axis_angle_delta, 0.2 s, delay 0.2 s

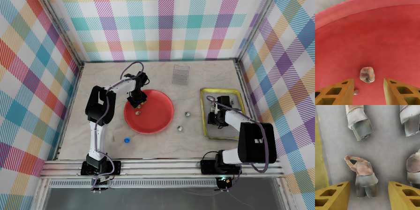R 257 -321 21, 30 -5 -95, -17 -99 -1, 42. L 369 128 31, 2 -1 -100, 60 -80 2, 33. Camera -168 -3 946, 50 2 -86, -1 -100 -2

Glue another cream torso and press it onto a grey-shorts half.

right position: 0.3 0.1 0.2; rotation: 0.07 -0.98 0.20 1.0; gripper: 4.3
left position: -0.2 0.1 -0.9; rotation: 0.35 0.60 -0.72 1.4
